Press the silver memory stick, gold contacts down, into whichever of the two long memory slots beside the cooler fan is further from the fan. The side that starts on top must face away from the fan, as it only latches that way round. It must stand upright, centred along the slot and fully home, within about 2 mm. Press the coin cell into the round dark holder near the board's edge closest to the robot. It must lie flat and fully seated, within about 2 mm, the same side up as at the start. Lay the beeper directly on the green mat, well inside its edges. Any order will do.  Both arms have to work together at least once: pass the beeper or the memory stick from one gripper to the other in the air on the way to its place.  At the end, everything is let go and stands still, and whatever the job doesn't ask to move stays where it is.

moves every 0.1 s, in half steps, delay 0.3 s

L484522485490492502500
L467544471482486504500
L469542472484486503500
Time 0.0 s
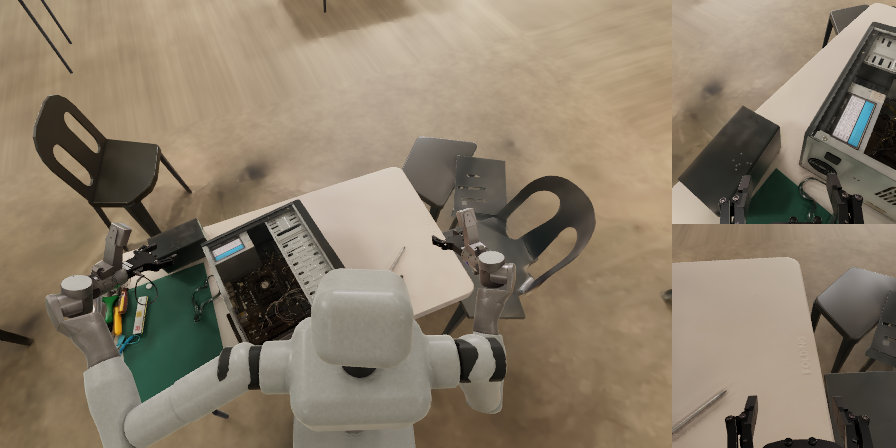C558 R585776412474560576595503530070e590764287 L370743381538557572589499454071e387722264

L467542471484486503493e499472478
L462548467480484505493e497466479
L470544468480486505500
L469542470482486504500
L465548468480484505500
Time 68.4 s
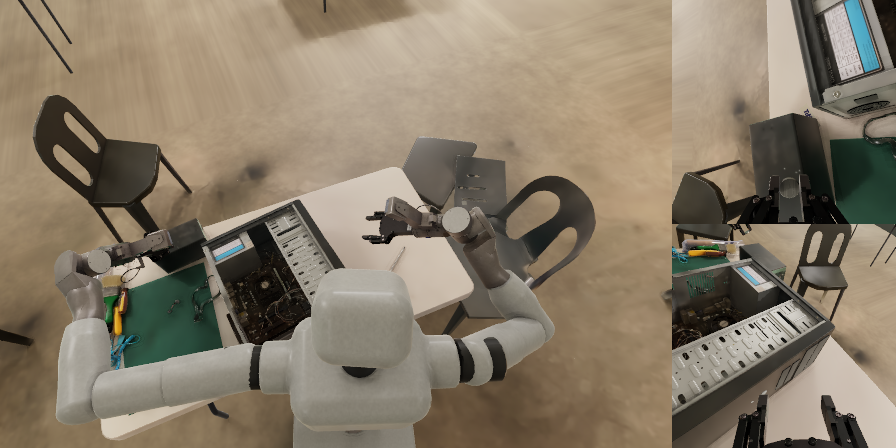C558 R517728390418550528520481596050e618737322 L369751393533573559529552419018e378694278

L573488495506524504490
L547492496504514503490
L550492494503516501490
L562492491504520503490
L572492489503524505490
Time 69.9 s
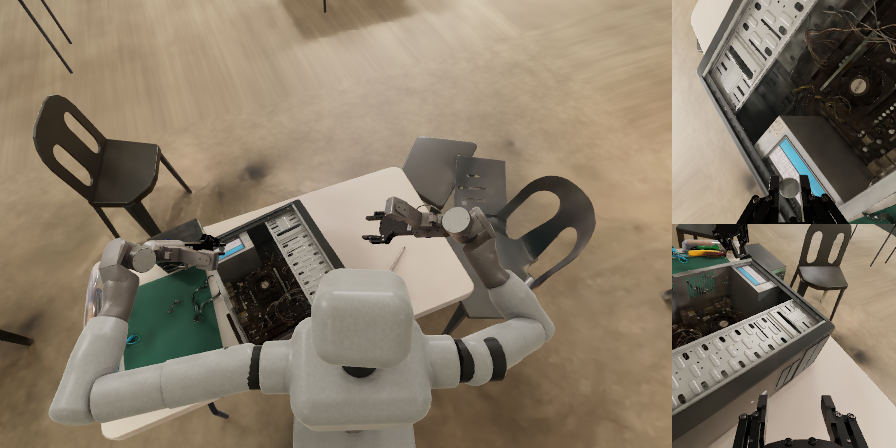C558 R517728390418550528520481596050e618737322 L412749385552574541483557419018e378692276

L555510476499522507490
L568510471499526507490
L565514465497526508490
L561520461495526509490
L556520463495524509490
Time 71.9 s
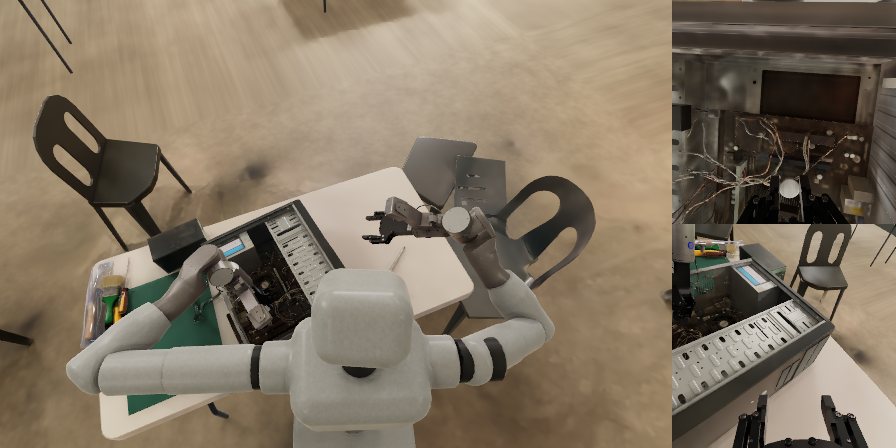C558 R517728390418550528520481596050e618737322 L443777347529595488420517442018e377698290

L503520496
L505516497497504504490
L505516502497504504490
L505514502497504504490e504526518
L504512503497504504490e503524516
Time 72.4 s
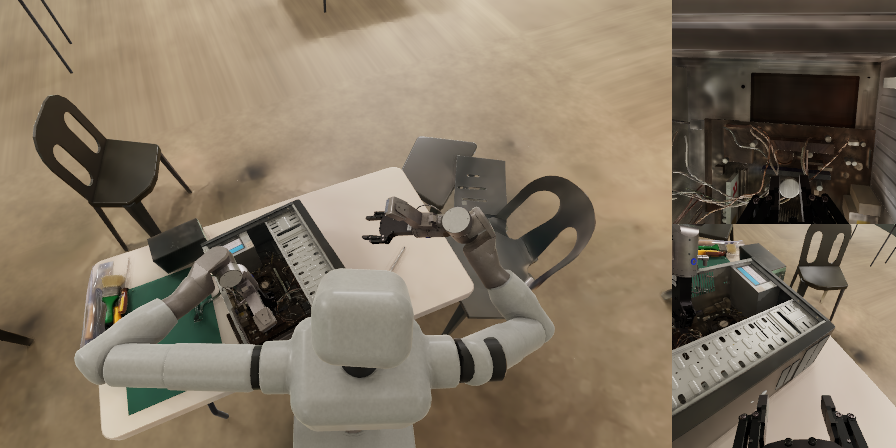C558 R517728390418550528520481596050e618737322 L444784347524596485418512444018e377700295

L507512501
L505512502497502504490
L505512502
L505510502498504501490
L500506500
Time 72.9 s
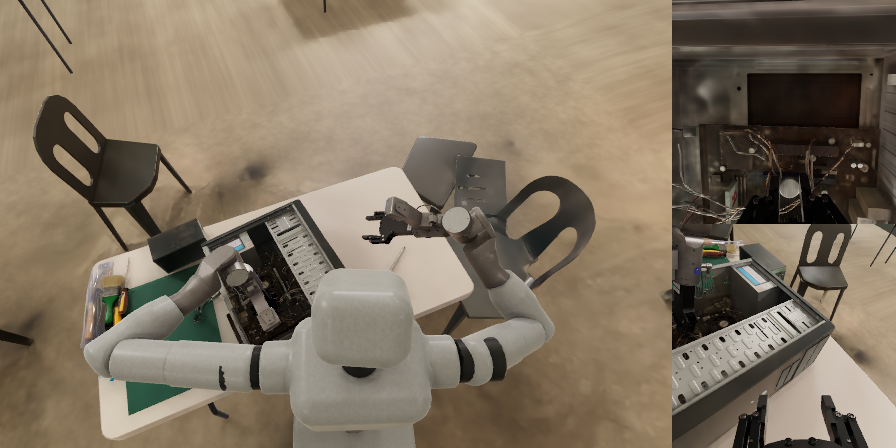C558 R517728390418550528520481596050e618737322 L445787347521596482416508447018e378704299

hold
hold
hold
L500506500496500502490
L502510499
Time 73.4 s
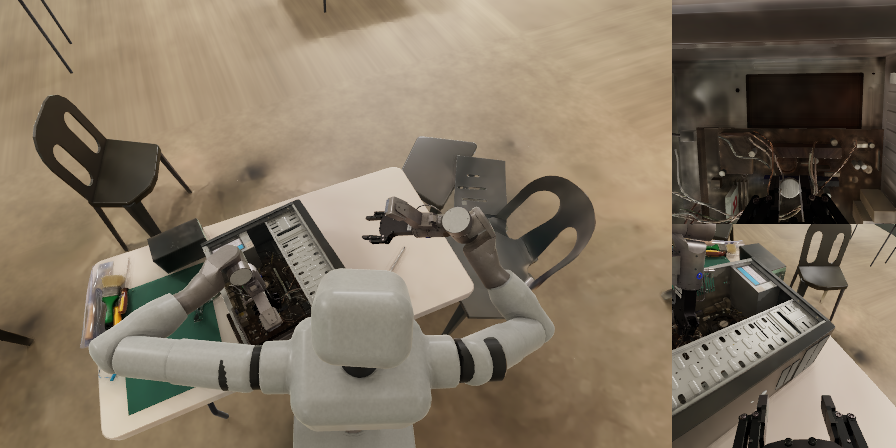C558 R517728390418550528520481596050e618737322 L445788347520596481415507448018e378706302

L506510499496500502490
L504508498
L504508500496502502490
L503510501
L504510500496500502490
L503508501
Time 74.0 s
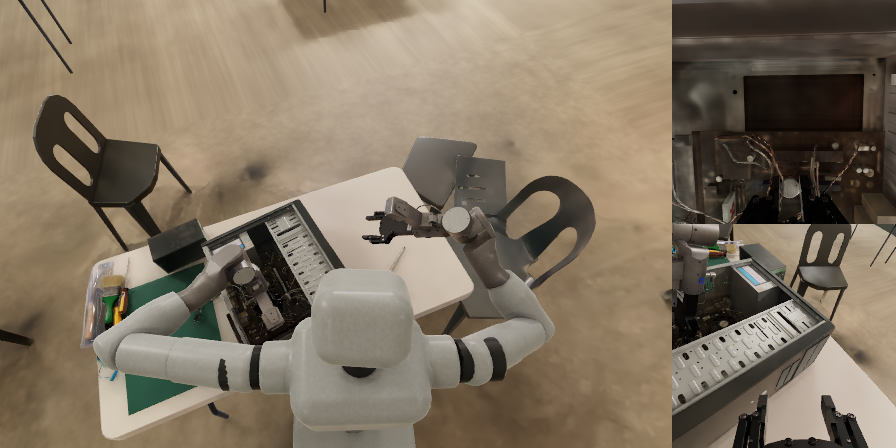C558 R517728390418550528520481596050e618737322 L446790347518596478414504449018e379708304

L503508501496502502490
L503508501e503492521
L504508500496500500490
L504506500
L503508501
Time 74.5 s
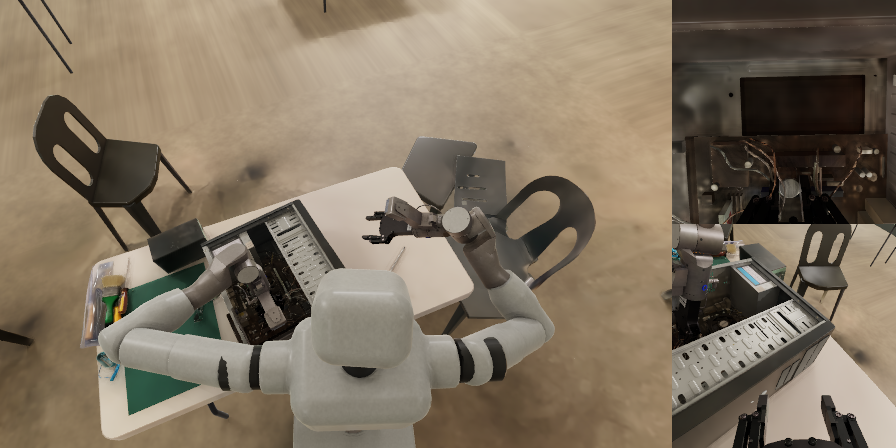C558 R517728390418550528520481596050e618737322 L446793347516596475414501449018e380709307

L503510501
L502512499
L502508499e501488513
L502508499e502486514
L501508502
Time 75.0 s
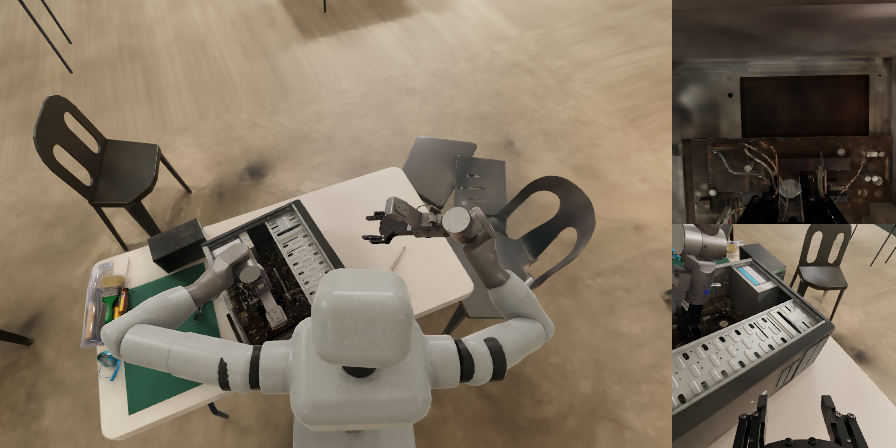C558 R517728390418550528520481596050e618737322 L447795347516595474414500449018e380708309

L502506499
hold
hold
hold
hold
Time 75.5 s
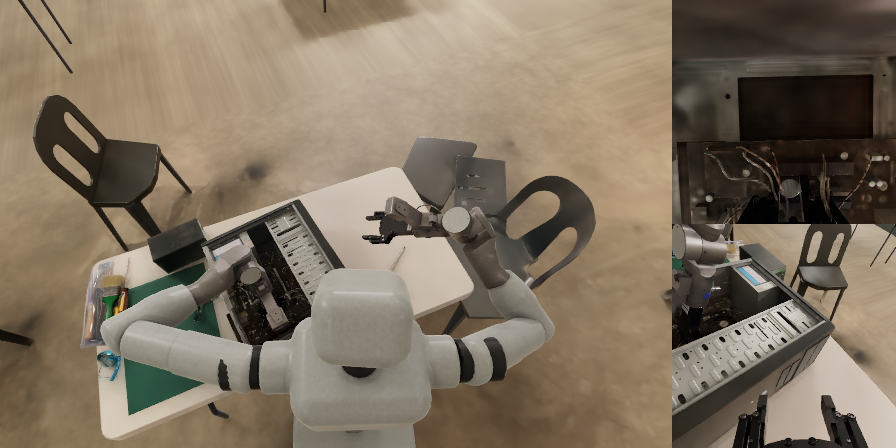C558 R517728390418550528520481596050e618737322 L447797347516595473414501449018e380707311

L500500500498500501514
L500500500498500501507
L502500499500500500505
L502502499
hold
hold
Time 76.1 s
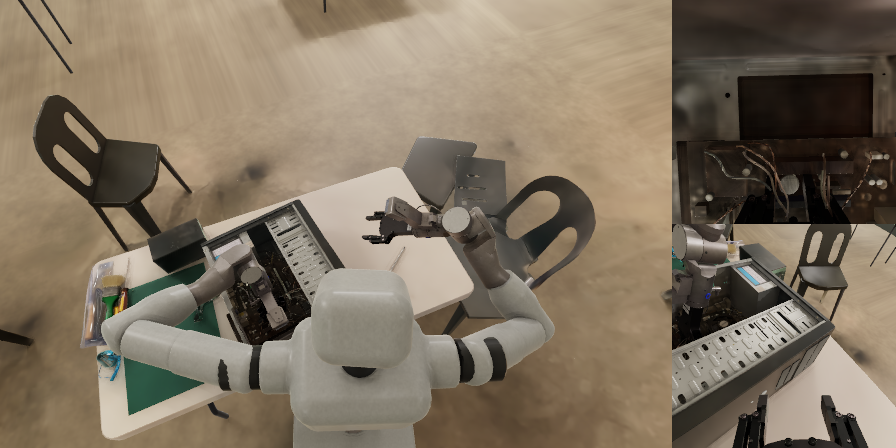C558 R517728390418550528520481596050e618737322 L447797347516595473414500449025e381707311

L501496497
L501490497
L502492499
L501496502
hold
hold
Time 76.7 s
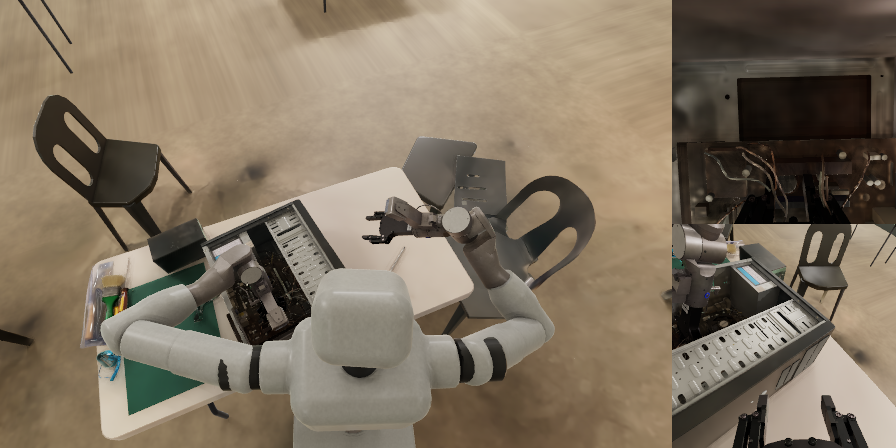C558 R517728390418550528520481596050e618737322 L447797347516595473414500449025e380707311

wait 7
L500498500495500498487
L499498503491500495487
L501500506496502497480
L501502502497502499486
L502500499497500499495
hold
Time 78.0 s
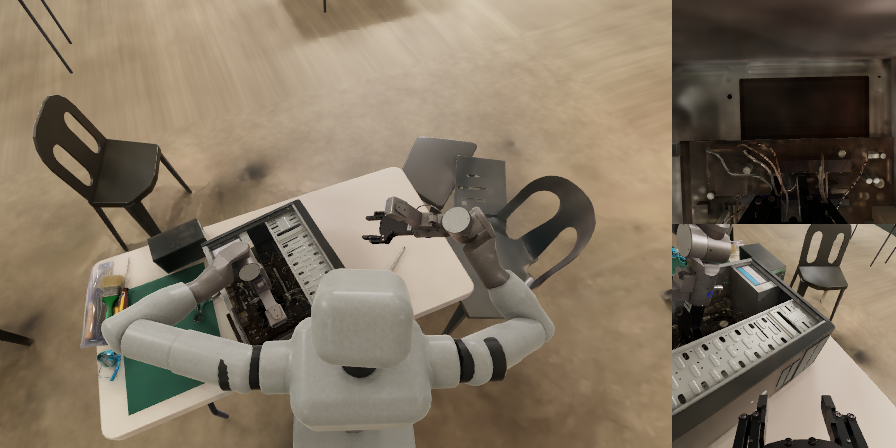C558 R517728390418550528520481596050e618737322 L447796347517594470414500449010e381707312

hold
hold
L502506499
L502510499
L499512498
L498512496e502486508
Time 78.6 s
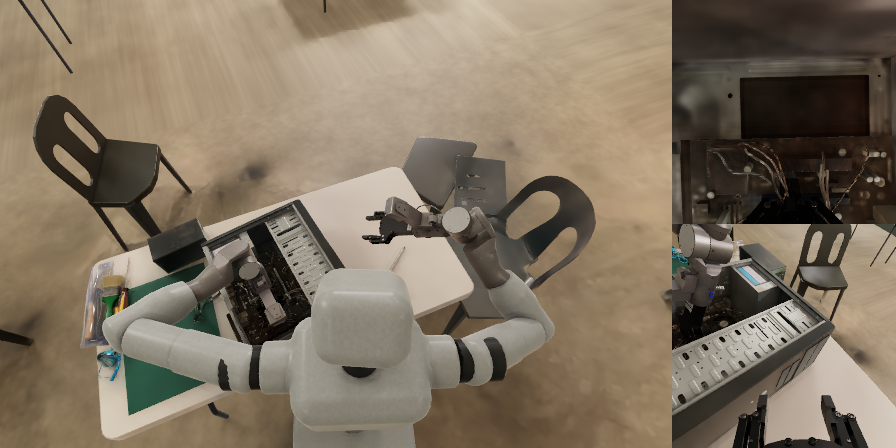C558 R517728390418550528520481596050e618737322 L447796347518594469414500449000e381707312

L499514498e501484511
L497510499
L497508499
L497508499
L499510498
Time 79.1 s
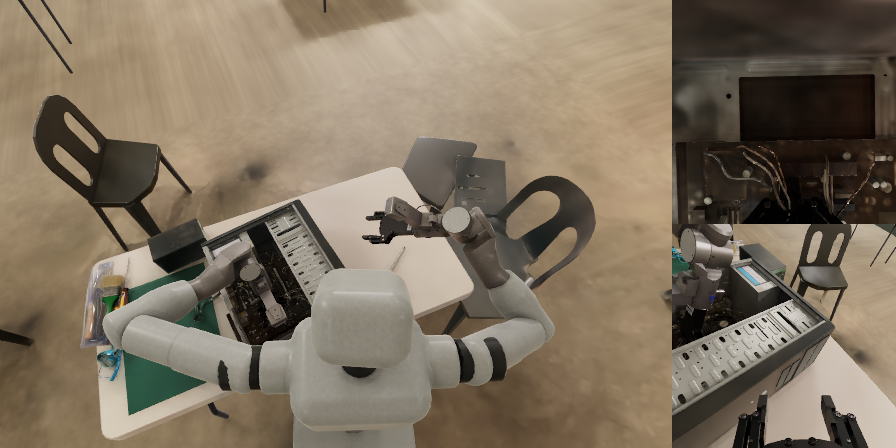C558 R517728390418550528520481596050e618737322 L447799347518593469414500449000e381706314

L501510497
L499510498e502486510
L498512496e503484512
L500500500
hold
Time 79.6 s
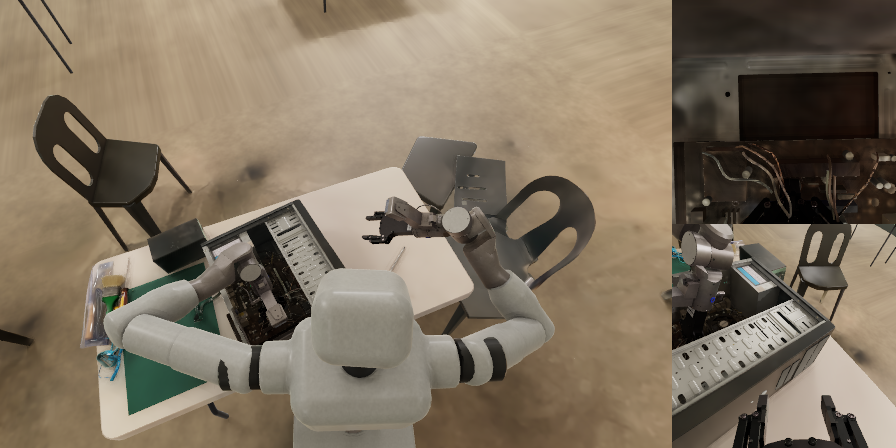C558 R517728390418550528520481596050e618737322 L447800348518593469414500449000e382706314

hold
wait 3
L499494498
L499486498
L500474500502500499517
L501466502502500499517
